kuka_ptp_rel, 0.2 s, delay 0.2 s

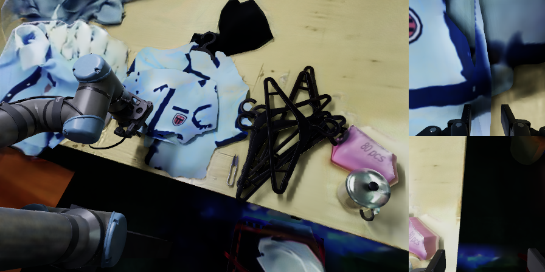R joints -72 -53 -111 -79 82 15, 370 -532 424, 50 0 -87, 1 -100 1, 88. L joints -79 -85 -140 -43 91 113, 362 408 44, 0 0 -100, -97 22 0, 36. Camera 75 -5 751, 39 25 -89, 28 -95 -14

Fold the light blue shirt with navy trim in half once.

L: PTP_REL {A1 0.00, A2 0.01, A3 0.01, A4 0.08, A5 -0.05, A6 0.01}
L: GRIP(0.0)
